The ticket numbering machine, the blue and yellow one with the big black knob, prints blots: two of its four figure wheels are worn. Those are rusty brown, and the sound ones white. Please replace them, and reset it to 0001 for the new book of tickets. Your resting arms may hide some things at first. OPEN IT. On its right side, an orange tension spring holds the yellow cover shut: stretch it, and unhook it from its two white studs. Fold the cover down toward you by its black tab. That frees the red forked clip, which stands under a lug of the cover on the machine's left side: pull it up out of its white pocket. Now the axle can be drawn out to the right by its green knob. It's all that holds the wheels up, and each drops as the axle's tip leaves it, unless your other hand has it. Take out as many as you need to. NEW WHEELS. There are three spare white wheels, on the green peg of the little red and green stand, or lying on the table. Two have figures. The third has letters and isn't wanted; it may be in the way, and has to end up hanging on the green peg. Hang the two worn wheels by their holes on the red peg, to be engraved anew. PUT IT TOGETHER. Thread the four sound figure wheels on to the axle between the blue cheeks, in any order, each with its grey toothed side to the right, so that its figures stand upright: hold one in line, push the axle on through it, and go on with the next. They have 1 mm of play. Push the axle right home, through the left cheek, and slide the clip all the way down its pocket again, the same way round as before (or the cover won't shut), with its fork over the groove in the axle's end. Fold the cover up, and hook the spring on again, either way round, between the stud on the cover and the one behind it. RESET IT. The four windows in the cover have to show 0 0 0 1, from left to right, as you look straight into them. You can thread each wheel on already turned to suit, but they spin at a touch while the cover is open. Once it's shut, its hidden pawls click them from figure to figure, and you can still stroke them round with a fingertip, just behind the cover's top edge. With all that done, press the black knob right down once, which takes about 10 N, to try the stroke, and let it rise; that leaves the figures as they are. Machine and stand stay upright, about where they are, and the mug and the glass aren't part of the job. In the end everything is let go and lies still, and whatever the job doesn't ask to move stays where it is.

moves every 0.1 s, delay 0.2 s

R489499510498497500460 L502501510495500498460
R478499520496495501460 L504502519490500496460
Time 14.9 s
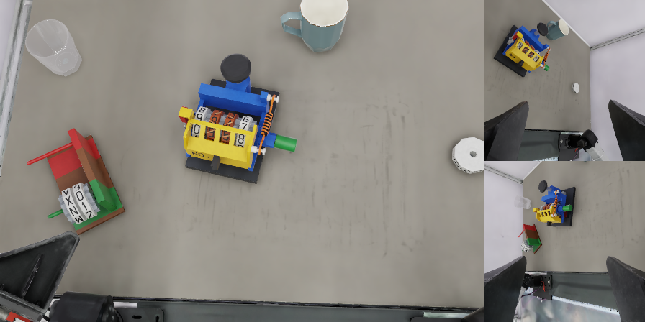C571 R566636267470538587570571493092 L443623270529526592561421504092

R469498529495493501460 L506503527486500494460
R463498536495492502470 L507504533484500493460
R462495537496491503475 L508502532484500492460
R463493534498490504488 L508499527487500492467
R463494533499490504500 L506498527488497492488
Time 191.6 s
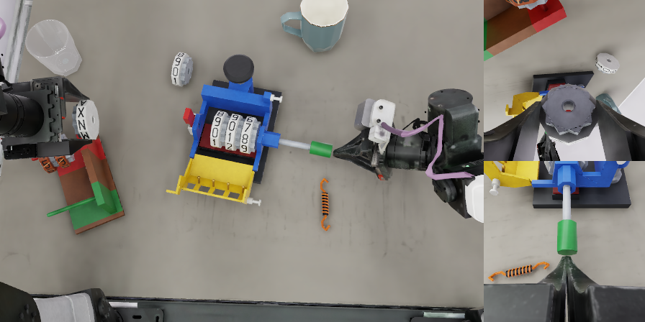C571 R525701319409533524525498597000 L422681325509595530494470595062

L476492473501494502490
L475494473501494502490
L469496467500491501490
L476495473501493501490
L479494473501494501490
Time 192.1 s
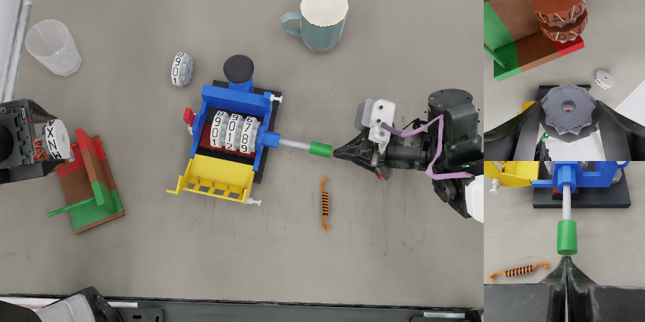C571 R525701319409533524525498597000 L408681316502595531480470593062

L479494473501495501490
L472495469501492501490
L478495474501494501490
L486507479501497500490
L493517484501500500490
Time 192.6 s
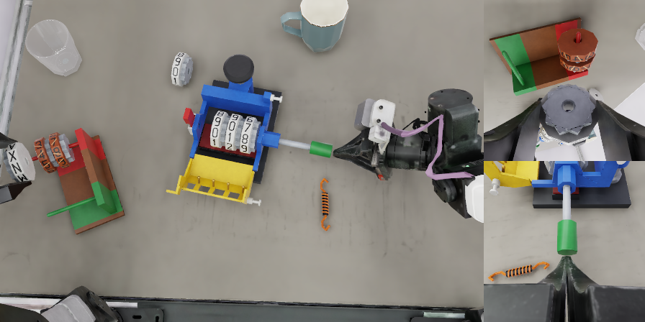C571 R525701319409533524525498597000 L395681307496595530466470589062

L493522487502500500490
L491519493504500502490
L493513500505502503490
L495509503506503504490
L496506504506503504490
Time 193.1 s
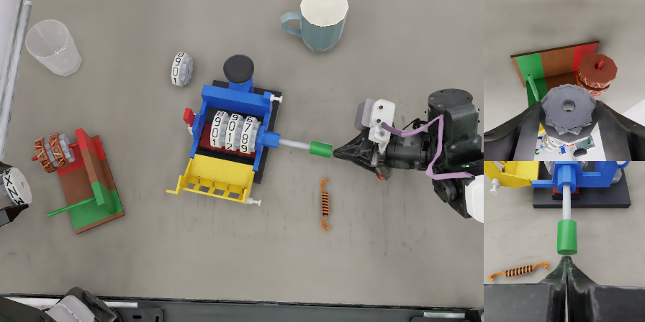C571 R525701319409533524525498597000 L393691301498596527463474589062

L496504504505502503490
L496502503505502503490
L497501503505501503490
L497503502504501502490
L498503502504501502490
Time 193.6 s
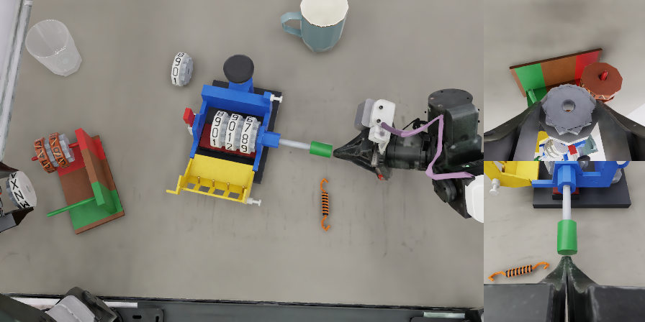C571 R525701319409533524525498597000 L393695302497596529464472589062

L497499502504501502490
L497497502504501502490
L498495502504501502490
L498495502503501502490
L499495501503502501490
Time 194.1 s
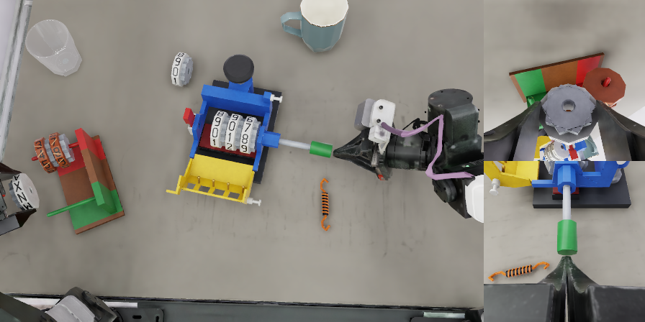C571 R525701319409533524525498597000 L393698302496596529464471589062

L499494501503502501490
L499494501503501501490
L500495501
L500496501
L500498501
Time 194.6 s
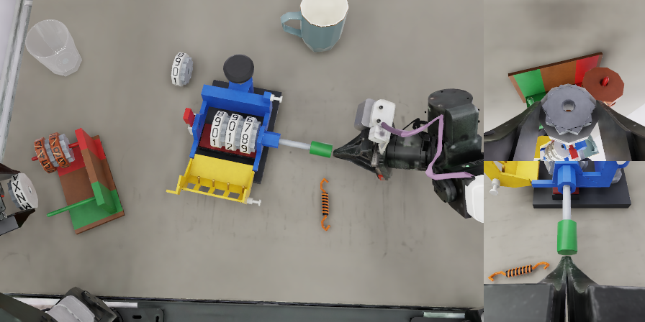C571 R525701319409533524525498597000 L392697302496595531465470588062

hold
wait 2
L502511490
L506520481
L507521480
L508520481499501501490
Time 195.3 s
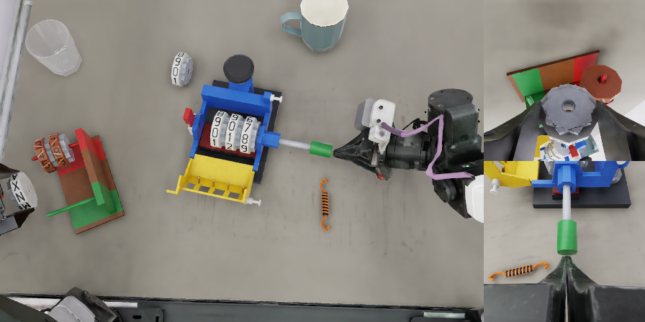C571 R525701319409533524525498597000 L393699300496595532464469588062

L505517486
L505518485
L505517486
L503510492
L502506497
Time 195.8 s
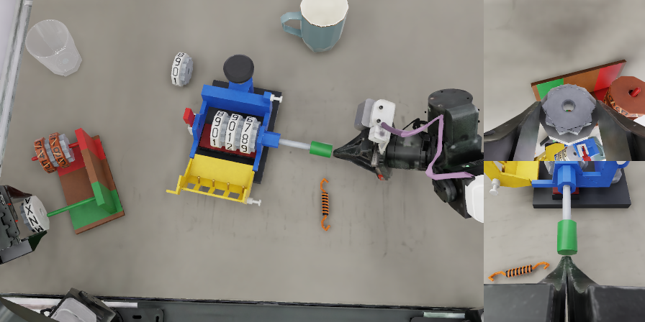C571 R525701319409533524525498597000 L395706292495595531464470588062

L501502499
L501502499
L502502499
L502502499
L505502501
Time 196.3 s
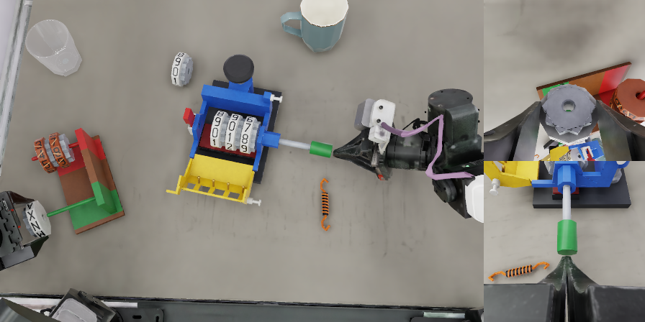C571 R525701319409533524525498597000 L395707292495595532466468588062

L507500504
L508500505
L509500506
L508501505
L508502504
